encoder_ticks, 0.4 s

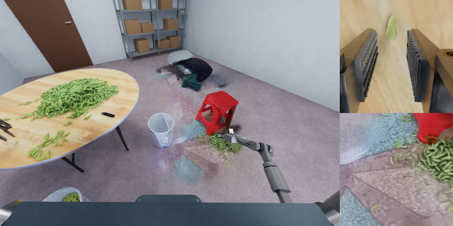R joints -98 96 111 -98 26 45 -13, 595 -425 624, 72 2 -69, 1 -100 -2, 81. L joints 53 41 -101 -36 -46 99 -28, 422 890 825, 0 0 -100, 83 -55 0, 22. Torso joints 15. Base. Camera 60 1 1371, 72 -1 -70, 0 -100 1
930,3146,3313,938,2347,2560,1898,81,2656,2510,902,1634,1526,3172,1725,22,15,0,0,2048

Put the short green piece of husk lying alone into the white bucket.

930,3146,3313,938,2347,2560,1898,81,2661,2527,904,1655,1530,3145,1733,25,15,0,0,2047
